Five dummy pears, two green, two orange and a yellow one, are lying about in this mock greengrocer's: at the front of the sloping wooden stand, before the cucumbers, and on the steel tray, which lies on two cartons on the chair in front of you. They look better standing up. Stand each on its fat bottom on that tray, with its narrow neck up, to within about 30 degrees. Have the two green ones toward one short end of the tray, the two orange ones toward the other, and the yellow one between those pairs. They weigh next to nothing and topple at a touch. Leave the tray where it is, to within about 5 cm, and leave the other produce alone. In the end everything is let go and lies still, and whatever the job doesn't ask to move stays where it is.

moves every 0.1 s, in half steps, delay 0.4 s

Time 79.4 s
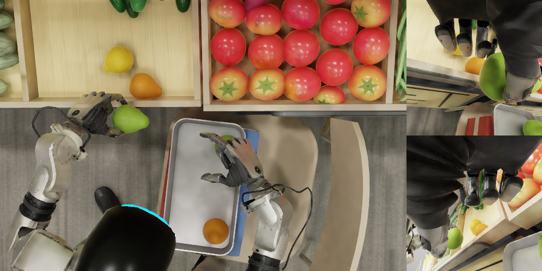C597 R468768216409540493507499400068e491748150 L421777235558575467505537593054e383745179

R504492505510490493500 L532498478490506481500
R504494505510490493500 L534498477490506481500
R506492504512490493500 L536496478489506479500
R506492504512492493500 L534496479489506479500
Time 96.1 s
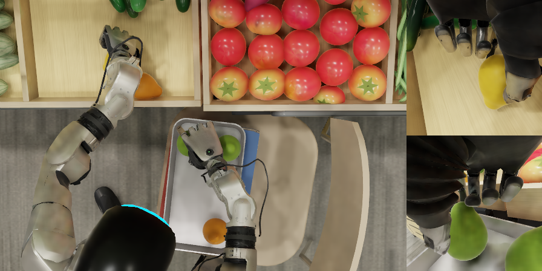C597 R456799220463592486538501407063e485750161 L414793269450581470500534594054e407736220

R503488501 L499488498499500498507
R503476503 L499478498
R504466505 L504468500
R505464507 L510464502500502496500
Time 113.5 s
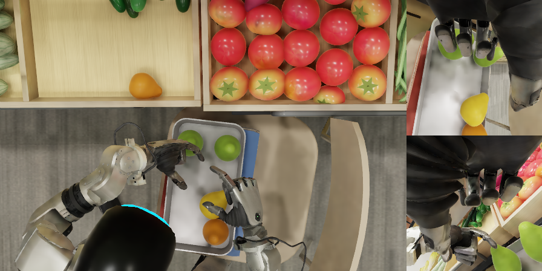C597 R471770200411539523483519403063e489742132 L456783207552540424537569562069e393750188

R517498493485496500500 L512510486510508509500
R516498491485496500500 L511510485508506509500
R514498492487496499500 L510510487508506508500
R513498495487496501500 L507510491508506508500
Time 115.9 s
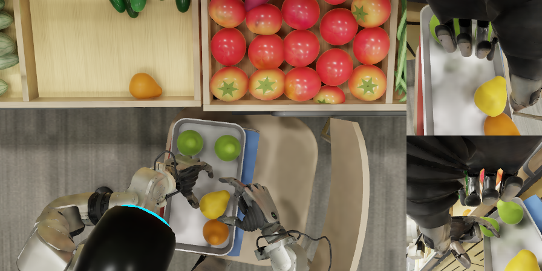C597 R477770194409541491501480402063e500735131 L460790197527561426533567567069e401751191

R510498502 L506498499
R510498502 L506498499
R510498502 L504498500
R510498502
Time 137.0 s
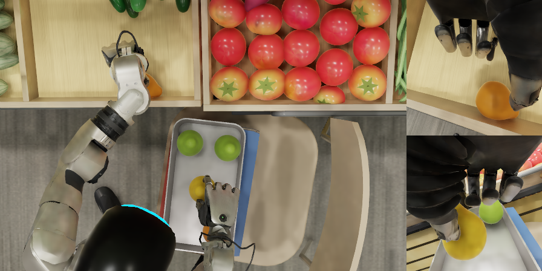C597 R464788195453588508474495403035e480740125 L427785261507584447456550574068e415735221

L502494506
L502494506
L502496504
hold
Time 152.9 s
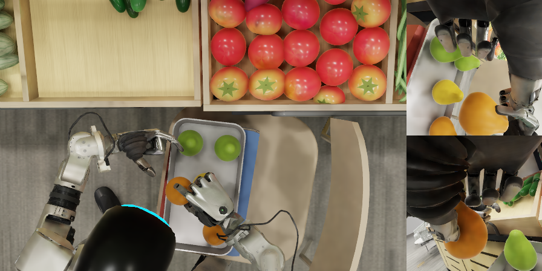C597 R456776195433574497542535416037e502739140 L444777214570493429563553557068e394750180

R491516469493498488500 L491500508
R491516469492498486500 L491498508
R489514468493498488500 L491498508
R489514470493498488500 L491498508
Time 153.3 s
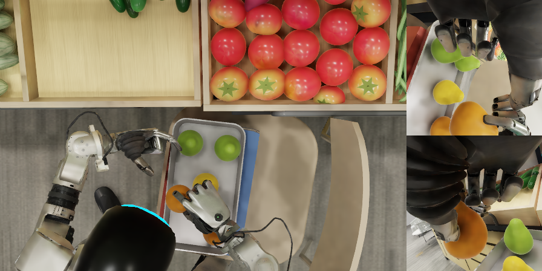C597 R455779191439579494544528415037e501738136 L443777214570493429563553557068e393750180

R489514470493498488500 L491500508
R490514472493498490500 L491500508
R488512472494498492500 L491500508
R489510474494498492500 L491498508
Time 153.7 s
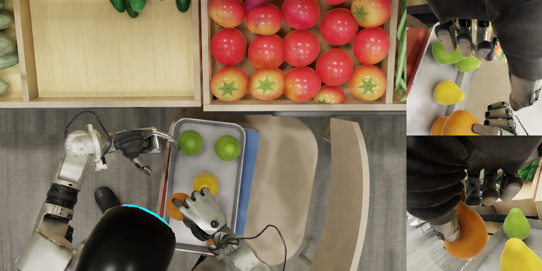C597 R455782186446583490546520414037e500736132 L442777214570493429563553557068e393750180

R490510476495498493500 L493498509
R491508478495496493500 L493498509
R489508479495496493500 L492500508
R489506479496498495500 L492500508
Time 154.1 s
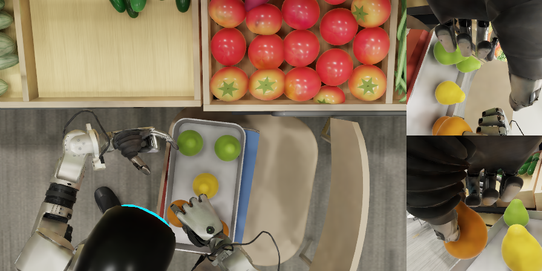C597 R454784182451586487548513413037e498735130 L441777215570493429563553557068e392750181

R489506479496498495500 L492498508
R490506481 L492498508
R489502485 L492498508
R491502484496498500500 L494500507
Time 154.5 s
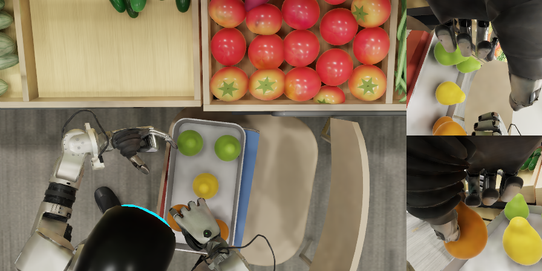C597 R453786180456588484549509413037e497735128 L440777215570493429563553557068e392750181

R490502482495498498500 L496500506
R488502483 L496500506
R488504483 L496498506
R489502485497498499500 L495500504
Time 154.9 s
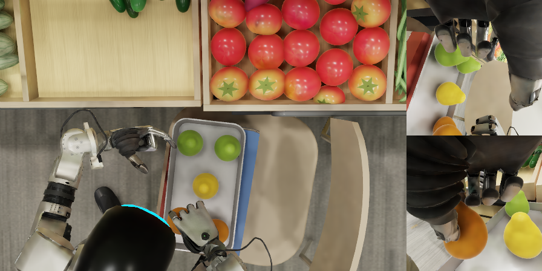C597 R453787178458589483549507413037e497734127 L440777215570493429563553557068e392750181

R491502484
R491502484
R489502485496498500500
R490502487
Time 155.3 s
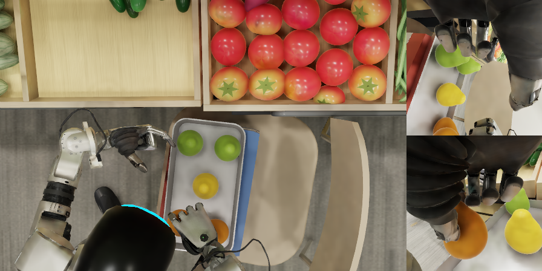C597 R453787177460590482549505413037e496734126 L439777216571493430562553557068e392750181

R489502485
R489500485497498499500 L498500501
R489500485
R490500487
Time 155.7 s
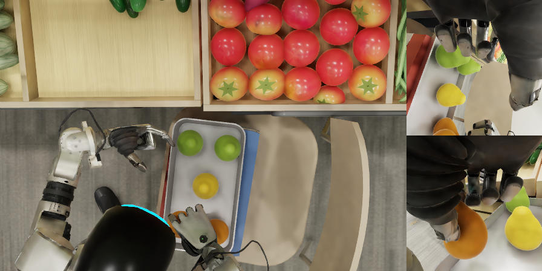C597 R453788176461590481549503413037e496734126 L439777216571493430562553558068e392750181

R489502485497498499500
R489502485
R489500485 L498500501
R488498488
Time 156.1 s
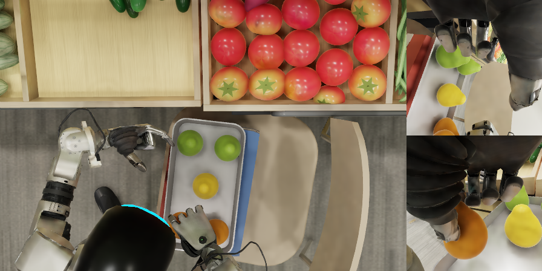C597 R453788175462591481549502413037e495734125 L439777216571493430562553558068e392749182

R489498489
R489498489
R492498491
R492498492
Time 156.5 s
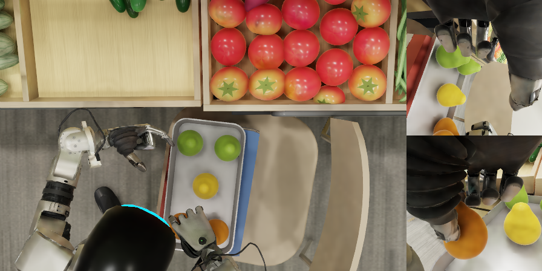C597 R453789175464591481549501413037e495734125 L439777216571493430562553558068e392749182

R496498495
hold
hold
hold
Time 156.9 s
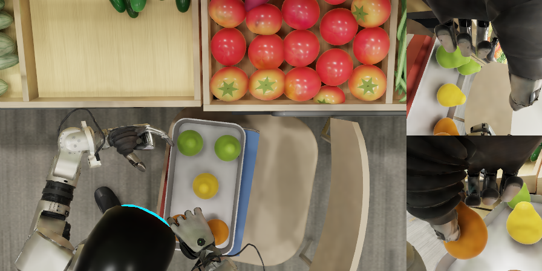C597 R452789174463591480549501413037e495733125 L439777216571493430562553558068e392749182

hold
R500512500
R498524501501500497500
R499536498503500497500
R499538498505500496500
R503532497
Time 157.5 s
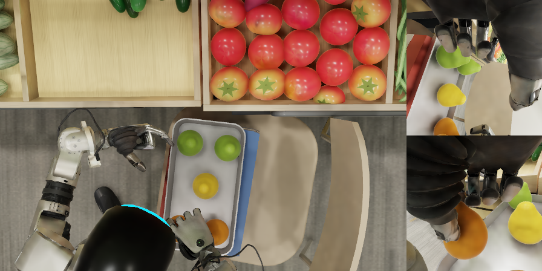C597 R452789174463591480549501413037e495734125 L439777216571493430562553558068e392749182

R503526497
R501522497
R502520499
R502518499
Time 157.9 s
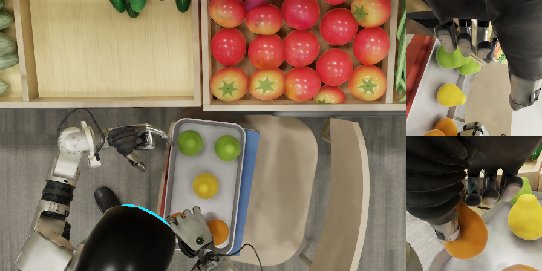C597 R451794174464592482549503413036e493736126 L439777216571493430562553558068e392749182

R502516499
R499512498
R499508498
R499506498
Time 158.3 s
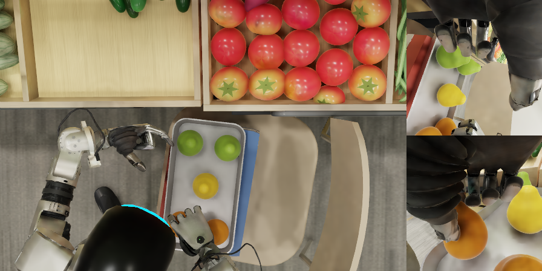C597 R451797174464592483549503413036e492737127 L439777216571493430562553558068e392749182

R500504500499500498533
R500502500499500498533
R502502499499500498515
hold
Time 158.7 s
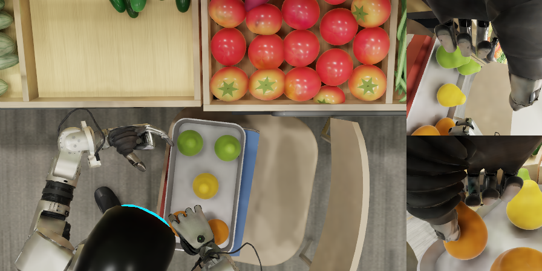C597 R451799174464592483549503413036e492738128 L439777216571493430562553558068e392749182

hold
hold
hold
R503490501
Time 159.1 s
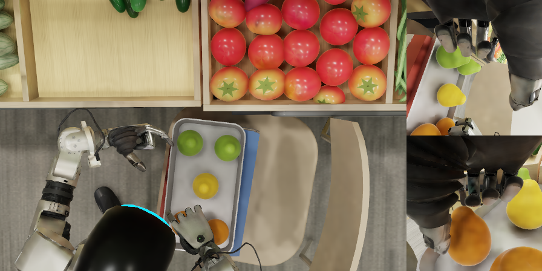C597 R451799174465592482549502413063e492738128 L439777216571493430562553558068e392749182

R505478502
R506468504
R508464508
R506462508
R505464507
R508466503502502504508
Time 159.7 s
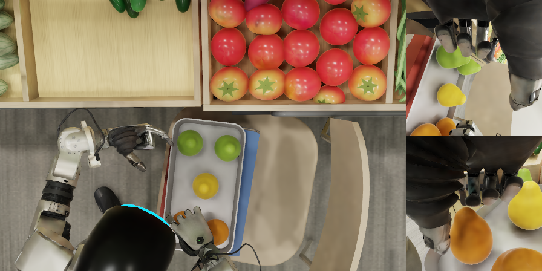C597 R452797173466592481550501414063e493737127 L439777216571493430562553558068e392749182

R511468500501502502508
R514468498
R515466500
R516466502
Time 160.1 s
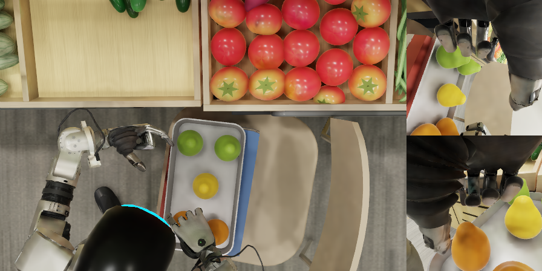C597 R453791173466592481550501413065e495734125 L439777216571493430562553558068e392749182

R513468501
R513470499
R514470498
R517468499
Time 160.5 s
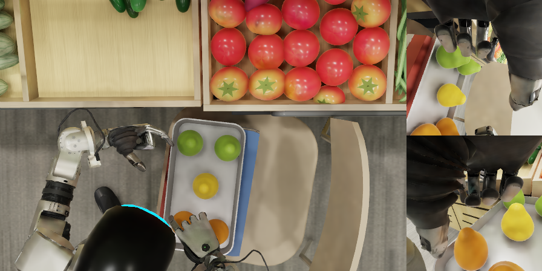C597 R456786172466592481549501413069e497730123 L439777216571493430562553558068e392749182

R517466499
R515466500
R515466500
R518466501
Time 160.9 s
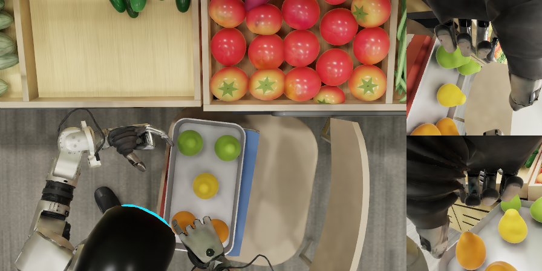C597 R458782171466592481549500413069e499725121 L439777216571493430562553558068e392749182

R516470502
R509480505
R503488507
R502494504
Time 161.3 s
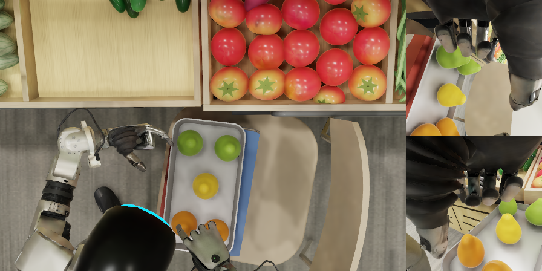C597 R462777169466592481549500413069e502720120 L439777216571493430562553558068e392749182

R501496502
R501496502
R501496502
hold
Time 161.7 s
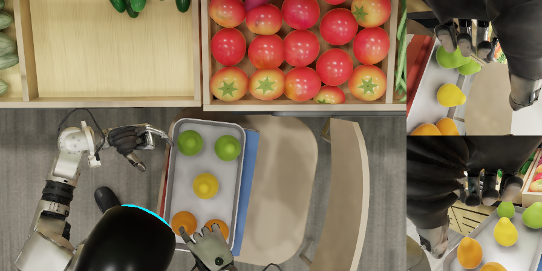C597 R463774169465592482549501413069e503717120 L439777216571493430562553558068e392749182

hold
hold
hold
hold
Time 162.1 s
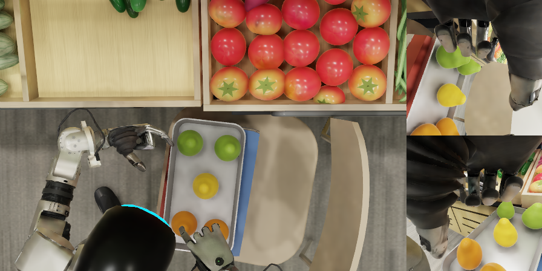C597 R463774169465592482549501413069e503716120 L439777216571493430562553558068e392749182

hold
hold
hold
hold
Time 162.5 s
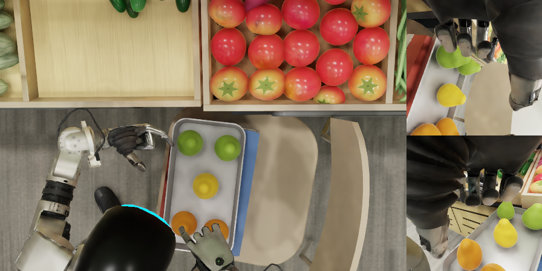C597 R463774169465592482549502413069e503716120 L439777216571493430562553558068e392749182

hold
hold
hold
hold
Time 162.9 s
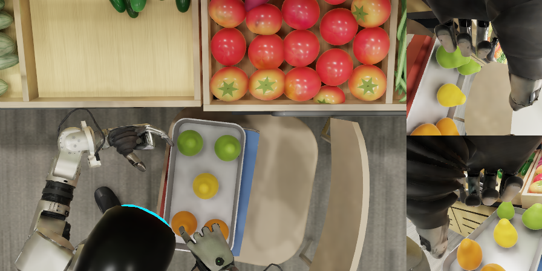C597 R463774169465592482549502413069e503716120 L439777216571493430562553558068e392749182

hold
hold
hold
hold
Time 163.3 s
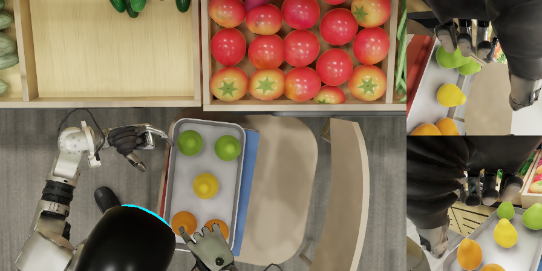C597 R463774169465592482549502413069e503716120 L439777216571493430562553558068e392749182

done
